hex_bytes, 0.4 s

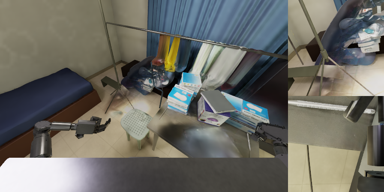R 752 650 253, 12 99 6, -86 14 -48, 3, tips -60 -81 123, -61 -96 121, -32 -95 97, -6 -90 63. L -382 687 390, -31 47 82, 95 7 32, 129, tips -61 47 147, -95 192 126, -74 219 119, -11 105 32. Base. Camera 746, 0 72 69, 100 0 0

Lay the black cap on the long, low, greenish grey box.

8242F89397F7804815FFF8008008008008008008008008008008008008008008008008008000008008008008008008008008008008008008008008007FD
